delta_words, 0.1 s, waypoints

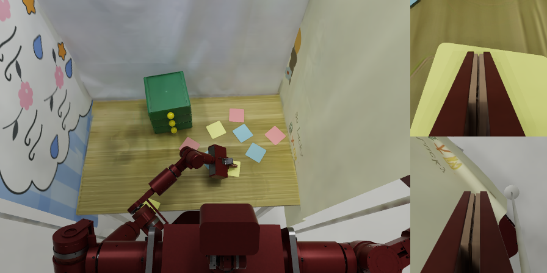R 537 823 264, -1 96 29, 73 21 -66, 0. L 152 1294 405, 75 66 2, 3 -1 -100, 0. Camera 1313, 1 92 40, 100 -1 0

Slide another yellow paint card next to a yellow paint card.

R right 0 tipaway 0 L left 39 down 2 near 50 cw 6 tipleft 9
